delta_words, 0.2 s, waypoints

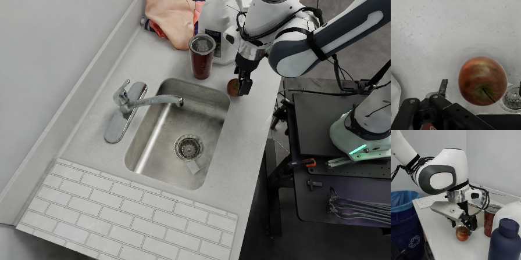R 144 697 528, -8 100 3, 2 3 -100, 87. Camera 747, 0 89 45, 100 0 0

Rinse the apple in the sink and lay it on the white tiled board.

R left 4 down 23 away 1 tipaway 0 open 1
